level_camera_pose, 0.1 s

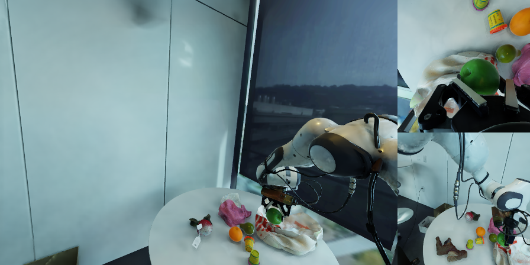R 453 548 792, 2 100 1, -77 1 64, 76. Camera 702, 1 15 99, 100 -8 0
R613637448502600501423501564076

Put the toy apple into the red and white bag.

R622637451501600500422501563036
